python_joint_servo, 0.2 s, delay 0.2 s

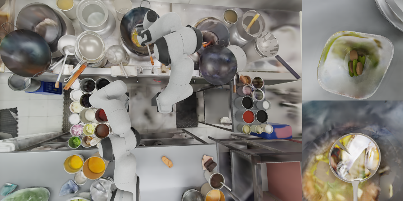R joints 24 24 -6 -123 -4 173 56, 623 -27 223, 44 10 -89, 21 -98 0, 76. L joints 33 -58 139 -72 38 115 54, -744 158 190, 0 0 -100, 36 93 0, 76. Camera -89 -3 1053, 7 -8 -99, 0 -100 8
right.servo_j([0.410, 0.413, -0.103, -2.147, -0.077, 3.027, 0.974])
right.gripper.move(0.076)
left.servo_j([0.568, -1.004, 2.419, -1.252, 0.669, 2.014, 0.948])
left.gripper.move(0.076)

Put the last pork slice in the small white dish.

right.servo_j([0.404, 0.368, -0.094, -2.185, -0.077, 2.993, 0.961])
right.gripper.move(0.077)
left.gripper.move(0.078)
